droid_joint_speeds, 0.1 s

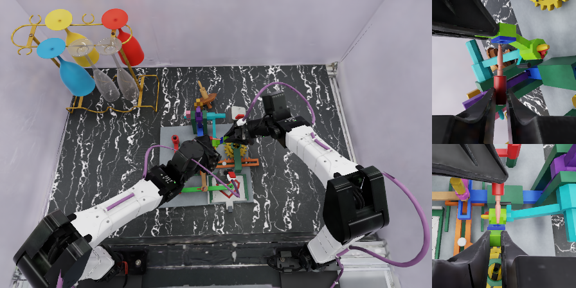R joints 16 108 74 -21 -62 -54, 372 -56 135, 1 92 -39, 100 1 5, 12. L joints -45 95 53 9 -3 87, 365 9 140, 63 -55 -55, -43 34 -84, 13. Camera 73 -3 839, 37 -2 -93, -2 -100 1

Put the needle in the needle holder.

[0.00, 0.00, 0.00, 0.00, 0.01, 0.01, 1.00, -0.03, 0.04, -0.03, 0.06, -0.01, 0.00, 1.00]
